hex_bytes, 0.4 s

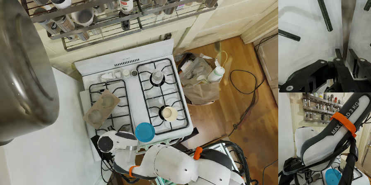R -134 1181 -128, 2 100 0, -50 1 87, 15. Camera 1232, 0 99 11, 100 0 0

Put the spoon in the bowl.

8048057FE7F7800801D3A
